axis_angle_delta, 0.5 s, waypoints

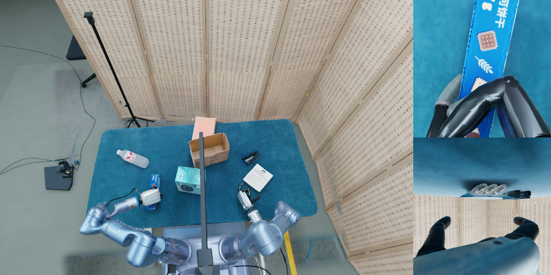R 331 -276 79, 73 -61 -31, 65 76 0, 99, tips 10 72 135, 5 156 140, -8 83 87, -26 81 81, -40 82 67. L 339 297 47, 31 14 -94, 14 -98 -10, 41, tips 16 97 112, 33 130 134, 33 87 88, 41 86 64, 54 83 52. Camera -134 -13 1383, 54 -1 -84, -4 -100 -1

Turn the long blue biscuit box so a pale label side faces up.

right position: 0.0 0.0 0.0; gripper: 10.3; thumb: 0.0 0.1 0.0; index: 0.0 -0.1 0.0
left position: -4.6 2.4 2.4; rotation: 0.01 -0.01 1.00 32.8; gripper: 2.0
